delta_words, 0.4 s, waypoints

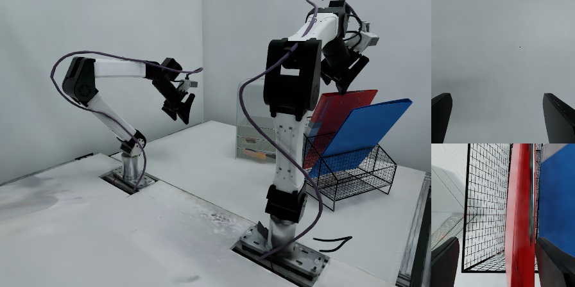R 368 153 870, 57 61 55, 44 34 -83, 57. L -141 334 1128, 45 76 47, 72 -1 -69, 68. Camera 516, 0 37 93, 100 0 0

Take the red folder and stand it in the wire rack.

R left 53 up 48 near 57 tipnear 3 cw 1 tipleft 1 open 13 L right 0 open 1
